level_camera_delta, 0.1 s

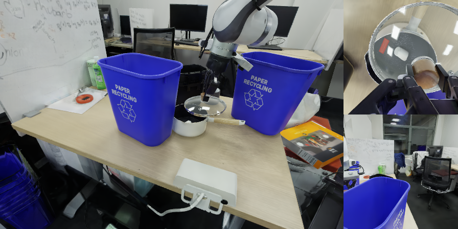R 144 291 599, -18 98 1, -6 0 -100, 36. Camera 469, 2 54 84, 100 -3 0

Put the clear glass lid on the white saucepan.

R475499539501496501464
